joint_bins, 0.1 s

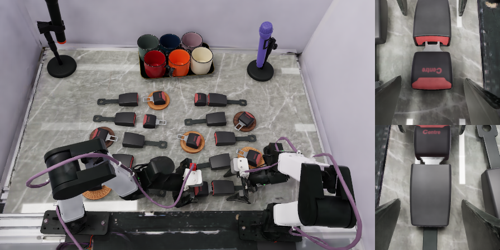R joints -2 81 23 -45 -62 -102, 133 -179 32, -8 88 -47, 100 8 -1, 80. L joints -66 103 27 50 19 10, 124 -69 32, 7 -91 -41, -100 -8 0, 80. Camera -165 12 963, 49 -4 -87, 2 -100 6

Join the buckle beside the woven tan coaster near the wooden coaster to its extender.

128 128 128 129 128 128 230 128 128 128 128 128 128 229
